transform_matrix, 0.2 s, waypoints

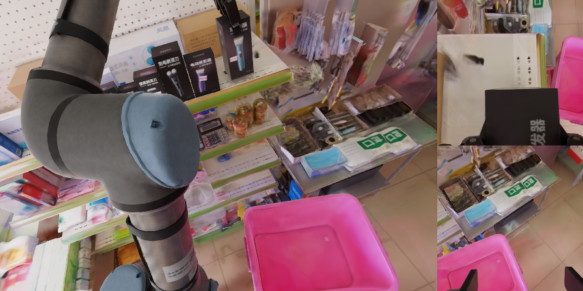R 378 -357 142, 49 -1 -87, 2 -100 2, 88. L 690 215 170, 15 -21 -97, -80 -60 0, 63. Camera 71 3 468, 53 31 -79, 31 -94 -16
right matrix: 0.869 0.020 0.494 0.378 0.027 -1.000 -0.007 -0.357 0.493 0.019 -0.870 0.142; gripper: 0.088
left matrix: 0.580 -0.801 0.151 0.690 -0.774 -0.599 -0.205 0.215 0.254 0.002 -0.967 0.170; gripper: 0.063

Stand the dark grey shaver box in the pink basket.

left matrix: 0.580 -0.801 0.150 0.690 -0.774 -0.599 -0.205 0.214 0.255 0.003 -0.967 0.174; gripper: 0.023
